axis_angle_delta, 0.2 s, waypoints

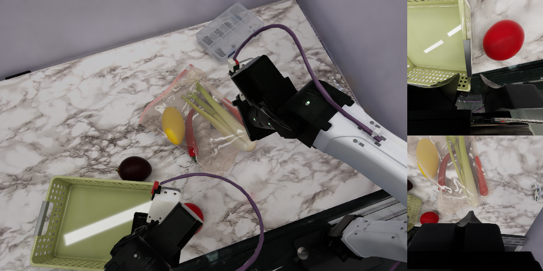R 315 -181 170, 45 4 -89, 10 -99 0, 0. L 139 119 88, 27 6 -96, -42 -89 -17, 55. Camera 143 -10 743, 31 -10 -95, -33 -94 -1

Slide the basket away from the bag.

left position: 0.8 -0.6 -1.0; rotation: -0.75 -0.66 0.04 1.5
